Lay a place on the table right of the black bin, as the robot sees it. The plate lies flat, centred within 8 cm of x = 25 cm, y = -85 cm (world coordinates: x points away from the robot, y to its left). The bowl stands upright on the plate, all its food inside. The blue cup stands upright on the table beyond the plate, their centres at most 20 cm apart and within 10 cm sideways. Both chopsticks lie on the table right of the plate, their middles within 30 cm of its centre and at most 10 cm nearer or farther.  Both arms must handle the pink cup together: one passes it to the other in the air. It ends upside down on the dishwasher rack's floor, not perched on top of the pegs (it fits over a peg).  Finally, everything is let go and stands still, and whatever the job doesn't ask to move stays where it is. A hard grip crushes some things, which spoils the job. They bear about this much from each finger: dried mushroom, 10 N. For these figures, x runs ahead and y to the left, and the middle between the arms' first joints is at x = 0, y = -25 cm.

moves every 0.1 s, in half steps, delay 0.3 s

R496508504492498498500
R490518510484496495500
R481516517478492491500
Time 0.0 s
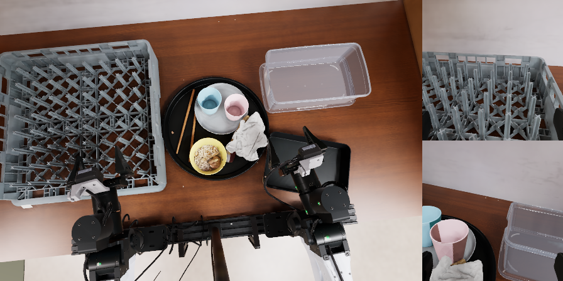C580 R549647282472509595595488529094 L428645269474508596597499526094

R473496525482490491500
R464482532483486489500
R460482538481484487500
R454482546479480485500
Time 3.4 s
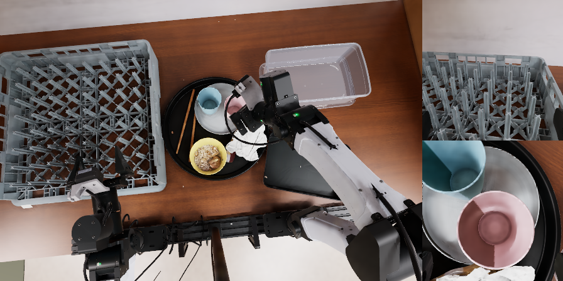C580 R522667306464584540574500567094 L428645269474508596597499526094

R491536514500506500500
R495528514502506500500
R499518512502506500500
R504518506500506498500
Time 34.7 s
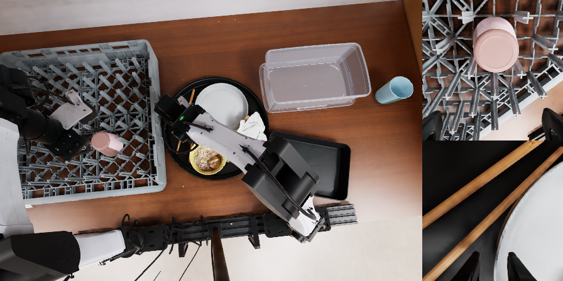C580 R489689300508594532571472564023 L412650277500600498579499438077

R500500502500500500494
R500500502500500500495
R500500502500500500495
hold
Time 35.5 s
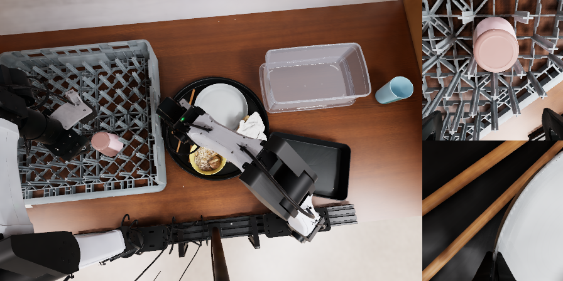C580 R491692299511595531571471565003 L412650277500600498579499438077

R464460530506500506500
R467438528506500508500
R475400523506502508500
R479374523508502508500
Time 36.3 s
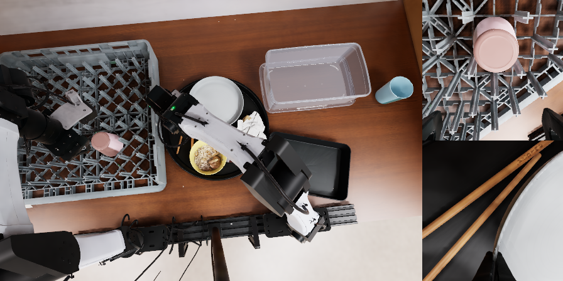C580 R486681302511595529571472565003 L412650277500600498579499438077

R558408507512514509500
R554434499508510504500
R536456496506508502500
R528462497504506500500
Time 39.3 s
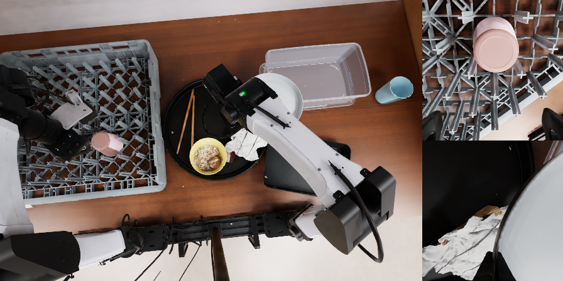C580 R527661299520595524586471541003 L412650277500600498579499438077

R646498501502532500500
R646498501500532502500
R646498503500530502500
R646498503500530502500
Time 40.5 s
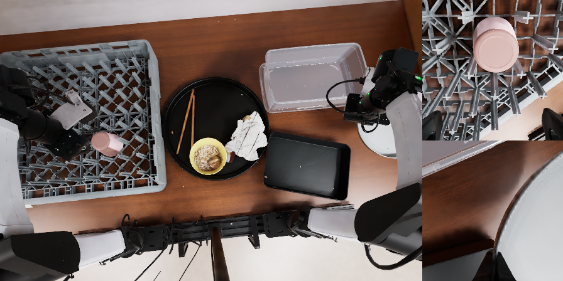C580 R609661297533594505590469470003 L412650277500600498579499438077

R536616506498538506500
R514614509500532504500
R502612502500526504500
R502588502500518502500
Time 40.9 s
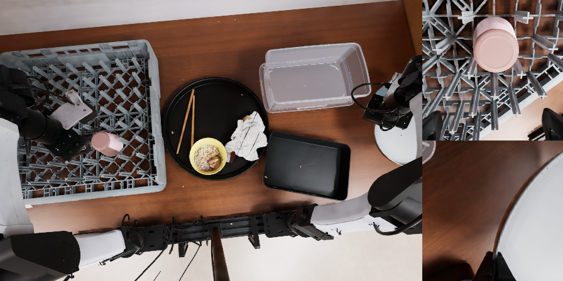C580 R626670296532595496582470452003 L412650277500600498579499438077

R502570502500510500500
R500556502
R500550500
R500542500498502502500
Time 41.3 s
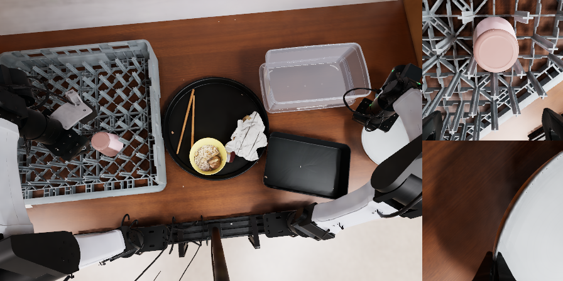C580 R628685298532595495576471442003 L412650277500600498579499438077

R500536502
R496534496496500504500
R494530496494500504500
R494526496
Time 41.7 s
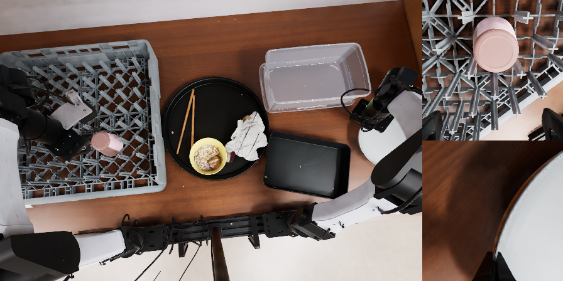C580 R629689299533594497575471440003 L412650277500600498579499438077

R496524498
R496524498
R496518500
R498508502
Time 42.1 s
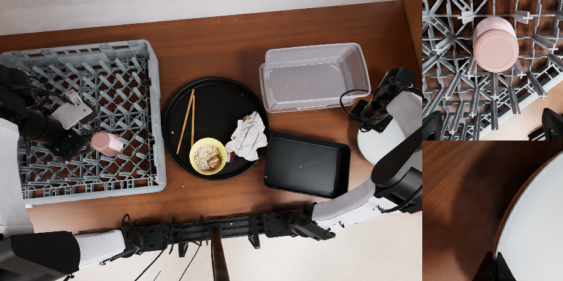C580 R629690299533594496574471440003 L412650277500600498579499438077

R498502504
R498502504
R498502504
R498502504
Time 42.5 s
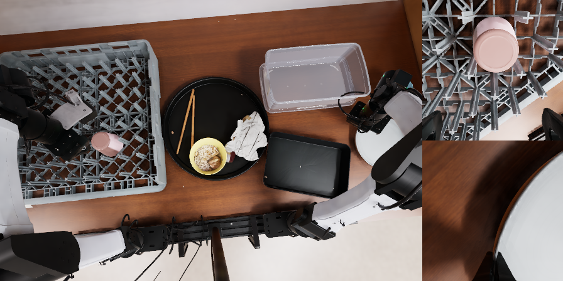C580 R628692298532594493574470440003 L412650277500600498579499438077

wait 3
R500502502502500502523
R500500502502500502523
R498498502502500502512
R498498504
hold
hold
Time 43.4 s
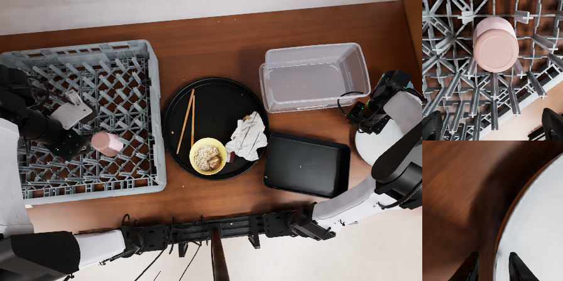C580 R628693298532595494575471440025 L412650277500600498579499438077

R504468506504498496500
R506440510508498494500
R494406504508486496500
R484374499510476496500
R464352492512458497500
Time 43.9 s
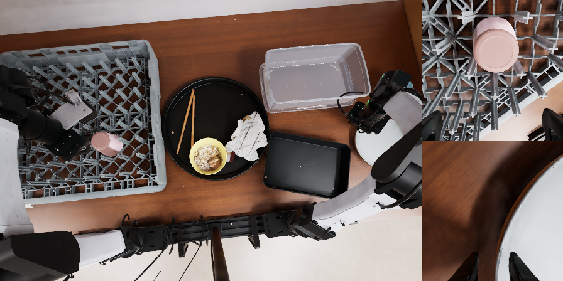C580 R628693298531595494575471440025 L412650277500600498579499438077

R447348485510446496500
R411382470506438500500
R382422454500436504500
R358468445496434506510
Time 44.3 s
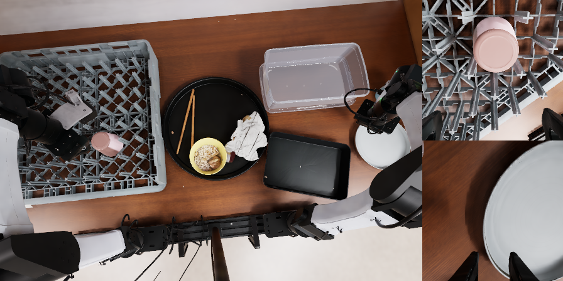C580 R624676295531595499581473448025 L412650277500600498579499438077

R348490449496434506510
R344500450500436504500
R344500452502438504500
R346502451502442504500
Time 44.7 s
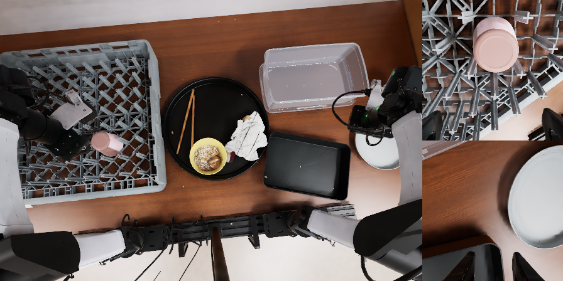C580 R606663290529595511593474475032 L412650277500600498579499438077

R348502451502444504500
R350506447500446504500
R352506445500448504500
R355508443500450504500
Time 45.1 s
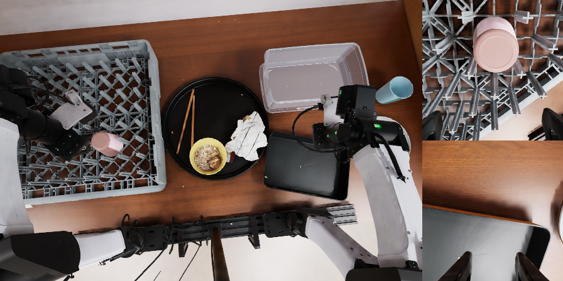C580 R579663283522595521597476510034 L412650277500600498579499438077

R357510441498452504500
R361510439498452502500
R365510441498452500500
R368514446498452498500
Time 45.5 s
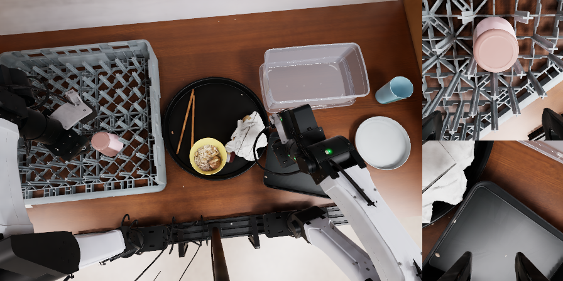C580 R551663276510595528587478544034 L412650277500600498579499438077

R364510455502452500500
R362510463506450502500
R364514463506450502500
R385516470506456504500
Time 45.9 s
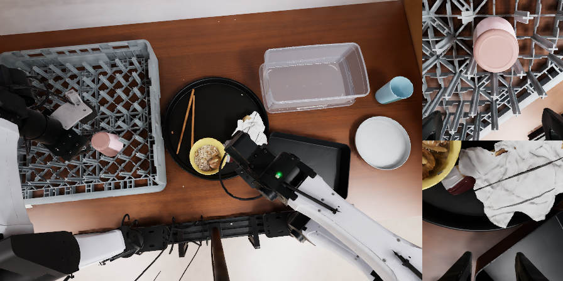C580 R526666266501597526568480571034 L412650277500600498579499438077

R401514477508462504500
R431508487506472504500
R448502491506478504500
R468496498504486504500
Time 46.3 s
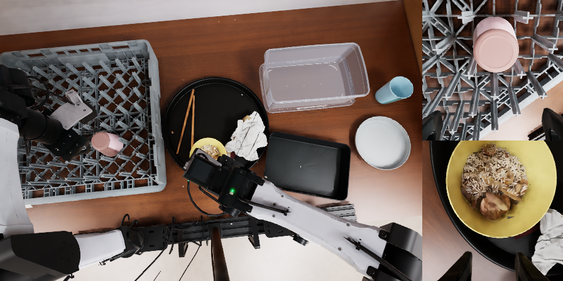C580 R503671259491596527548480586034 L412650277500600498579499438077

R474494499504488504500
R480492499504490502500
R486492497502492502500
R488492497502494502500
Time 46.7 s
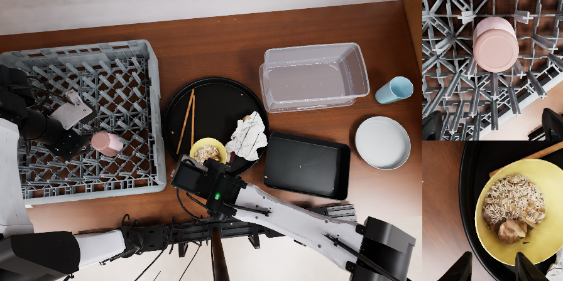C580 R496673258487595527540480589034 L412650277500600498579499438077

R490492498502494502500
R490492500502494502500
R492492500502494502500
R492494500
R494496498
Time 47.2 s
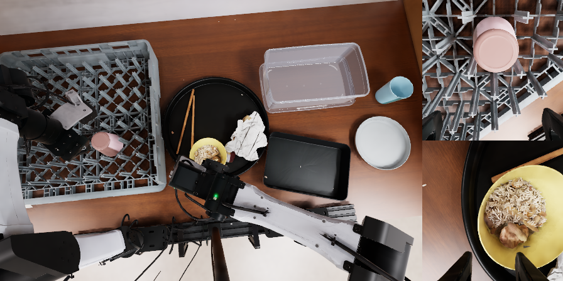C580 R495673258487595527539480590034 L412650277500600498579499438077

R496496500
hold
hold
hold
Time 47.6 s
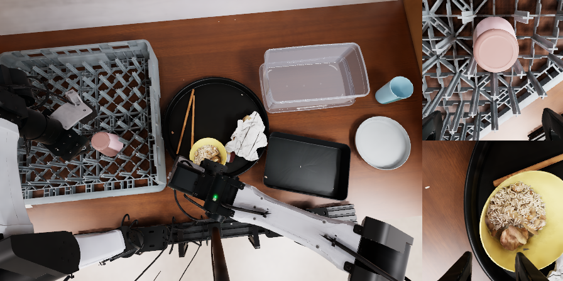C580 R494672258486595528537479591034 L412650277500600498579499438077

R502528498498502496500
R506556494496502492500
R504574494496502490500
R506580494496502490500
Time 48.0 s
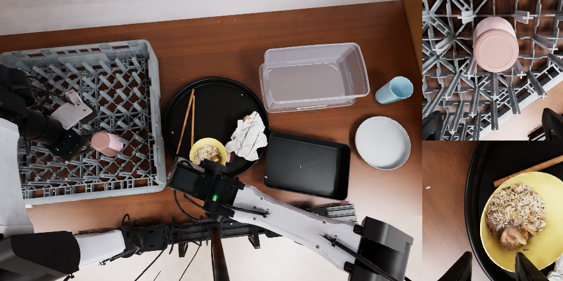C580 R493672258485595528536479591034 L412650277500600498579499438077

R506568496498502494500
R508556496498502494500
R512542495498502494500
R514534495
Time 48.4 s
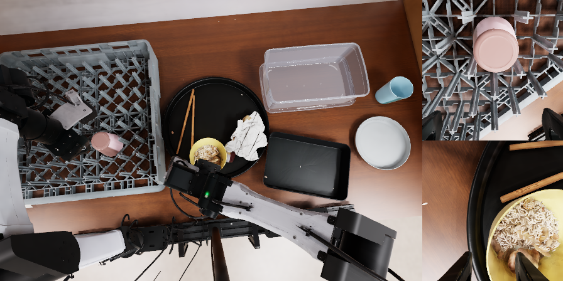C580 R489680259484595528536479591034 L412650277500600498579499438077

R518526493498502494495
R520524493498502494495
R522522491498502492493
R522522491498502492493
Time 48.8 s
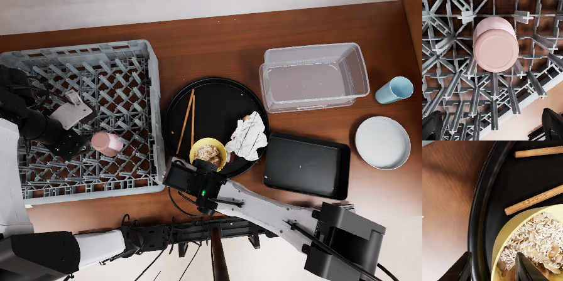C580 R487683260482594529536479591034 L412650277500600498579499438077

R522522491498502492493
R524522493498504492493
R520516495498504494493
R512510499498502496493
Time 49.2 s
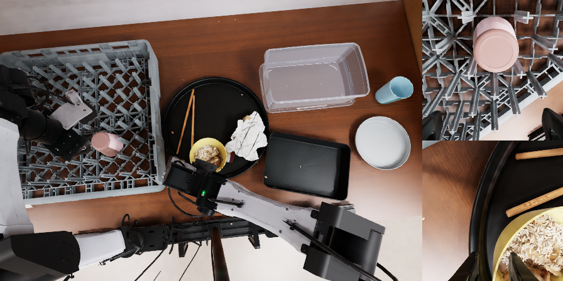C580 R487684259482594529536479591024 L412650277500600498579499438077

R506504500500502498493
R504502502500502498494
R504502502500502498495
R504502500500500498495
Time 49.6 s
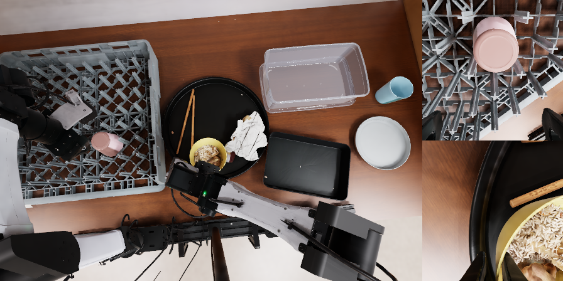C580 R489686258484595528536479591013 L412650277500600498579499438077

R502500500500500500495
hold
hold
hold
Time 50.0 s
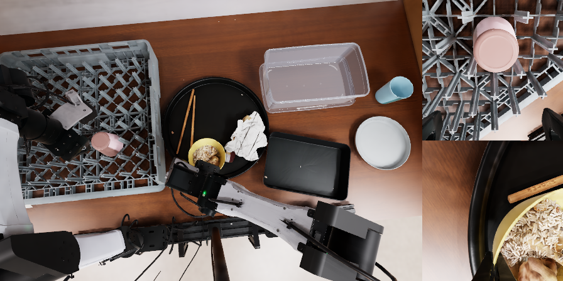C580 R490686259485595528537479591003 L412650277500600498579499438077

R484488507502500502506
R463478514502500504500
R449442520504500510500
R437408523507500516500
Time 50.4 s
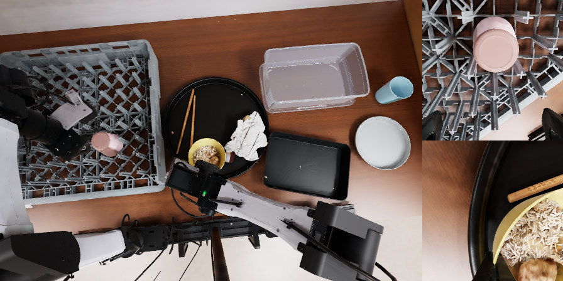C580 R490686259485595528537479591003 L412650277500600498579499438077

R465380520507502516500
R495366516505506514500
R533376516506512510500
R549388522505516512500
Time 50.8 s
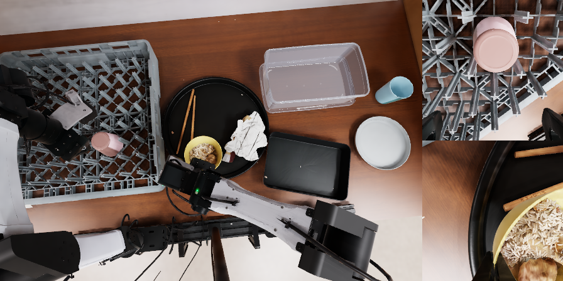C580 R486681260487595527536479591003 L412650277500600498579499438077

R549416526505516512500
R537436524506512510500
R519454515506508508500
R514468511504504506500
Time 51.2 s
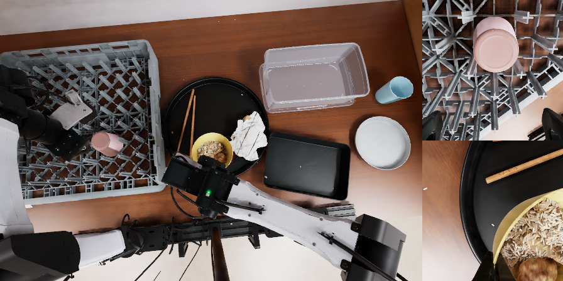C580 R495667260490596527540479589003 L412650277500600498579499438077

R504472510504504508500
R502472510504504508500
R500474508504502508500
R498474508504502508500
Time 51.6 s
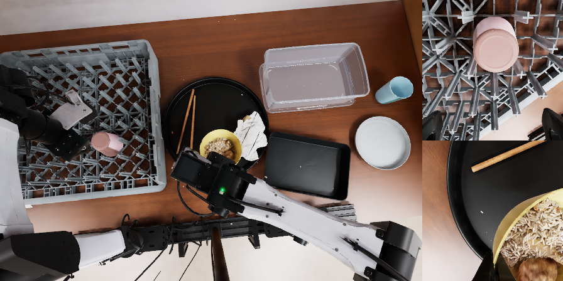C580 R499664261491596527543479588003 L412650277500600498579499438077

R498474508504502508500
R498474508504502508500
R496476508504502508500
R494484506504500506500
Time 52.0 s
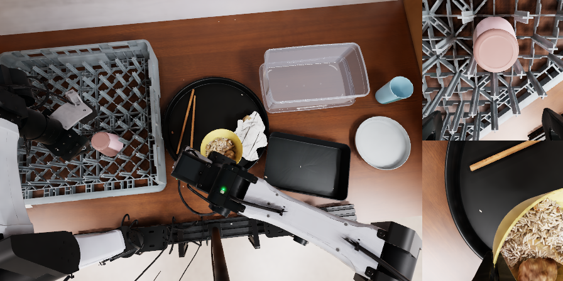C580 R499663261491596527544479587003 L412650277500600498579499438077

R494488504
R494492504
R494492504
R496494502
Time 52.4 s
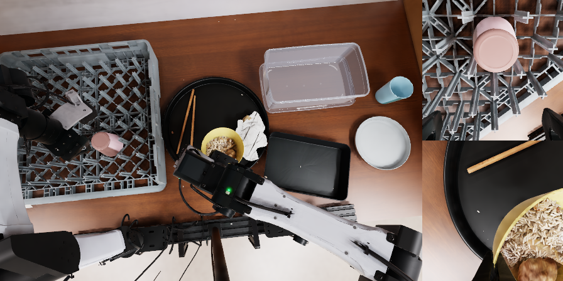C580 R500661262489595528545479587003 L412650277500600498579499438077

R496496502
hold
hold
hold
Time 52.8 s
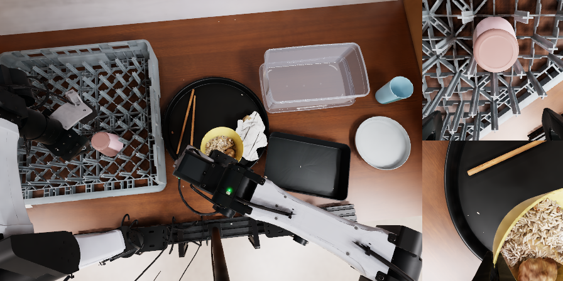C580 R499660262488595529545479587003 L412650277500600498579499438077

hold
R528500507500510500500
R557498513502520500500
R605502523500534500500
R645514525498544496500
R667522528496550494500
R669522526494550492500
